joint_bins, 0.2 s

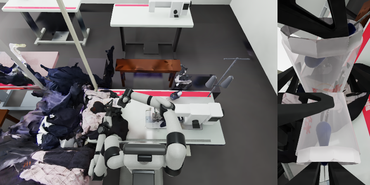R joints -70 -5 -73 -71 66 59 -6, 434 185 242, 12 33 -93, 94 -34 0, 12. L joints 35 34 16 -132 -33 -12 -10, 453 242 223, 96 -27 -5, -17 -45 -88, 72. Camera -129 19 1349, 52 2 -85, 3 -100 0

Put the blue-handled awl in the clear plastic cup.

128 128 128 128 127 129 128 0 128 128 129 129 129 126 129 193
